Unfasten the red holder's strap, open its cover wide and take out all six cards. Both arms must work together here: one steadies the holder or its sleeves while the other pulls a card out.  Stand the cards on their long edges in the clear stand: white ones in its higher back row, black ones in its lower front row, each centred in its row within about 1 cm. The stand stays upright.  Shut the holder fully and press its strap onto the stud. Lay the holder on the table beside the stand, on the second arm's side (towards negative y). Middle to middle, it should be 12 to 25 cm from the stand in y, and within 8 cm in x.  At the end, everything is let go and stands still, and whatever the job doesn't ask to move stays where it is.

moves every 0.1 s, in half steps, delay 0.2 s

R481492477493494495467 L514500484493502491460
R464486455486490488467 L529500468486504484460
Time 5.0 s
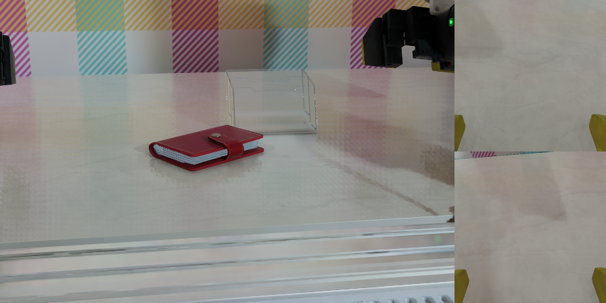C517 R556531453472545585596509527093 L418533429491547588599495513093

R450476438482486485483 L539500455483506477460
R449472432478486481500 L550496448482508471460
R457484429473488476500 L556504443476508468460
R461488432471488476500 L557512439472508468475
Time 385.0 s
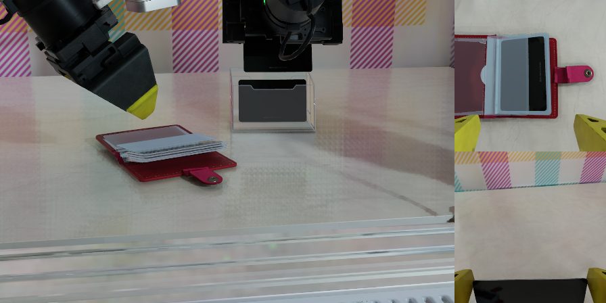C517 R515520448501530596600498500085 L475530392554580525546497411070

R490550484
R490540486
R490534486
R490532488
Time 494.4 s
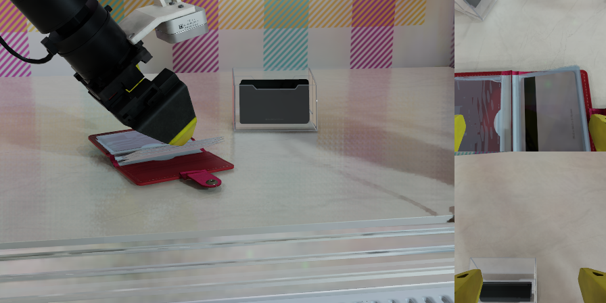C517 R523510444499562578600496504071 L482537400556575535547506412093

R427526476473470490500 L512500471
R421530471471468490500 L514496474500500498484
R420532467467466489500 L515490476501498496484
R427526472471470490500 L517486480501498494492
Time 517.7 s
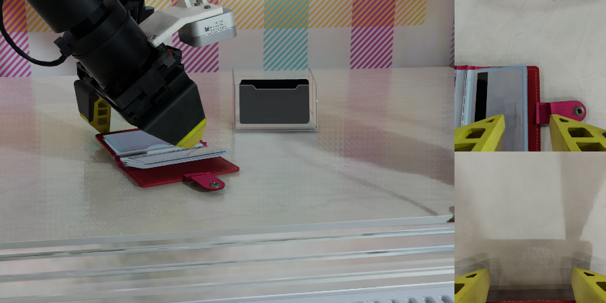C517 R472550422502600506586496550061 L489537387556577532545505411033

L503506506506496501500
L501508504
L501510504
L499512506
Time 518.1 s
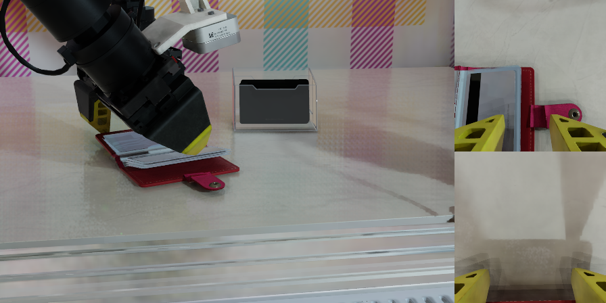C517 R472551422502600506586496550061 L490538386556576533545505411033

L501508508
L499502510
L501494510506498499500
L501494510
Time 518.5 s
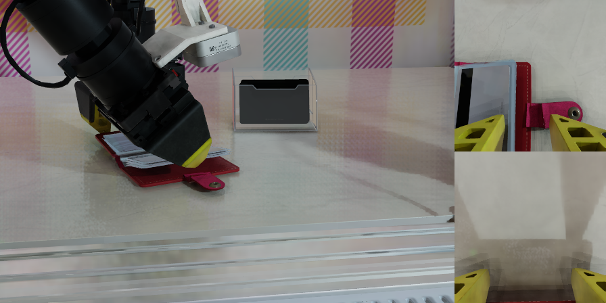C517 R472551422502600505586496550061 L490540385556576533546505411033

L499496508
L499496508
L497498506
L497498504
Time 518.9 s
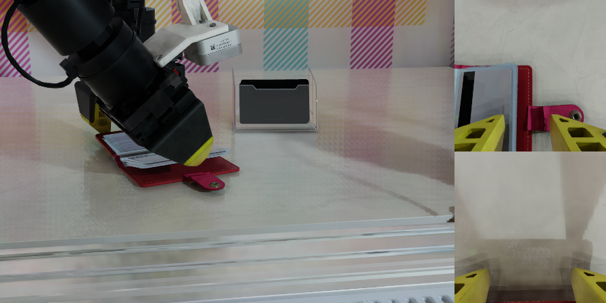C517 R472551422502600505586496550061 L490540386556576534546506411033

hold
hold
hold
hold
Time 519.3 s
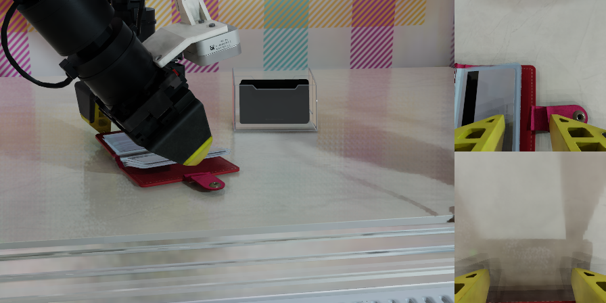C517 R472551422502600505586496550061 L490540386555576535547507412033

L502502500
L502506502
L500508500
L500514500
L500514500
L500512500
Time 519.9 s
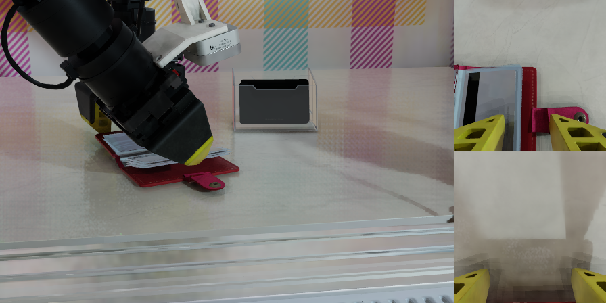C517 R472551422502600505586495550061 L490540386556575536547507412033

L500500500
L498492500
L495492503
L491490509
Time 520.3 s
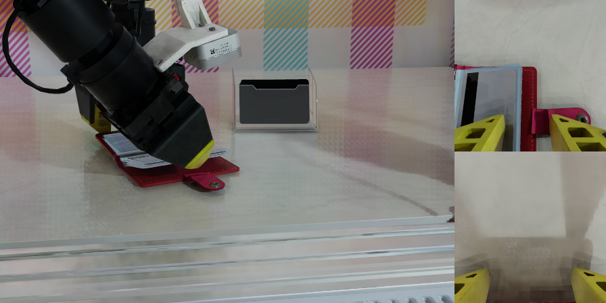C517 R472551422502600505586495550061 L490541387556575536547507412033

L490488513
L488490516
L492490517
L496490514
L503488508496506499500
L508488503496506497500
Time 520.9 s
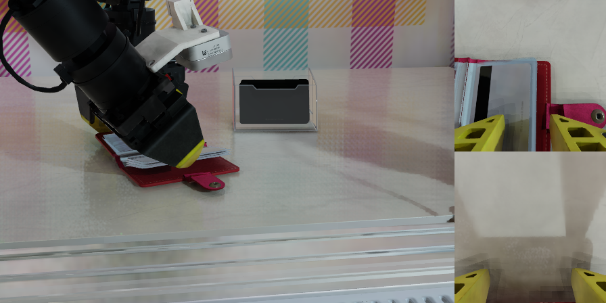C517 R472551422502600505586495550061 L487541389554575538549509413033

L510488501496506497500
L510488501496506497500
L510488501496506497500
L508490501
